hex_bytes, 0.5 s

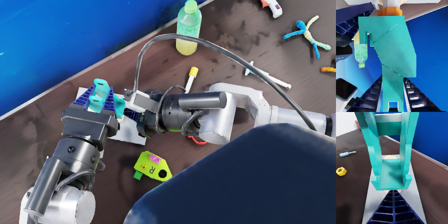R -119 819 249, -85 50 16, 19 0 98, 0. L -153 702 267, 18 35 92, -98 1 19, 39. Camera 878, 0 96 29, 100 0 0

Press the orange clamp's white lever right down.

80C7F668D8088097FDFFF80B7F18028058097FA9D9
